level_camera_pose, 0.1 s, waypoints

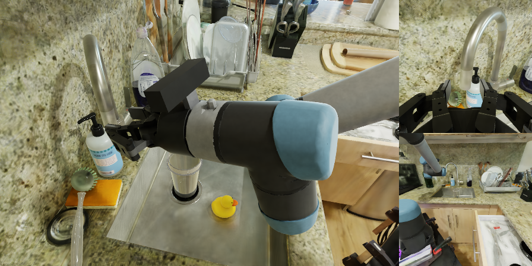R -116 257 303, -81 34 48, 51 0 86, 45. Camera 673, 1 68 73, 100 -2 0
R471564326419534548551500586045

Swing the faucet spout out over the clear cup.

R469565327420534549552500585046
